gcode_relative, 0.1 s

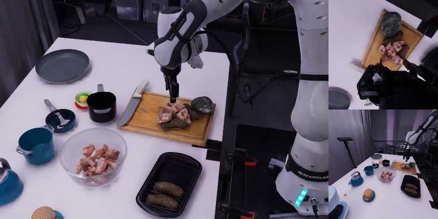R 444 -318 123, -1 -1 -100, -39 92 0, 75. Camera 260 712 970, 15 -74 -66, -98 -20 0

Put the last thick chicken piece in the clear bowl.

G91 G1 X-0.2 Y0.3 Z-12.9 A0.0 B0.0 C0.0 S75.1
